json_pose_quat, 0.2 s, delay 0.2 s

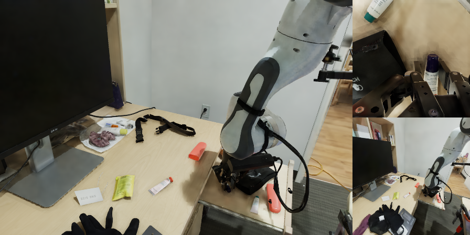R 453 -262 -53, 0 0 -100, 64 77 0, 29. Camera 262 384 536, 49 -74 -46, -82 -57 5
{"arm": {"position": [0.453, -0.262, -0.053], "rotation": [0.001, -0.341, -0.940, 0.000], "gripper": 0.029}}

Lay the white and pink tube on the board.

{"arm": {"position": [0.455, -0.259, 0.040], "rotation": [0.002, -0.416, -0.909, 0.000], "gripper": 0.046}}
